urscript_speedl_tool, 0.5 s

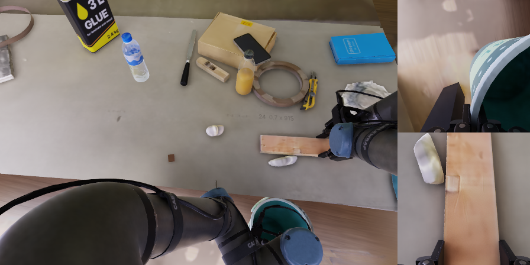R 357 738 350, -39 92 6, 11 -2 99, 60. L 170 829 33, 0 100 0, 45 0 89, 9. Camera 759, -5 87 49, 100 5 0

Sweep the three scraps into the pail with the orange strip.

speedl(in_tool([0.001, -0.138, -0.004, 0.00, 0.00, 0.00]), a=5) # right
rq_move(197) # right
speedl(in_tool([-0.002, 0.001, 0.000, 0.00, -0.01, 0.00]), a=5) # left
rq_move(255) # left
